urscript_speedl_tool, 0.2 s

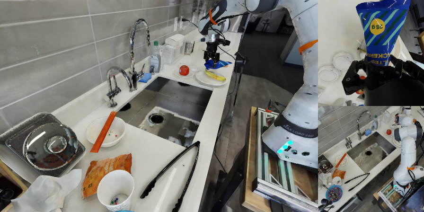R 401 425 1071, 13 98 -16, 33 -20 -92, 83. Camera 677, 3 60 80, 100 -6 0

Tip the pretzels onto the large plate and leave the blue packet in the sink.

speedl(in_tool([-0.014, -0.003, 0.033, 0.01, 0.43, 0.10]), a=5)
rq_move(14)
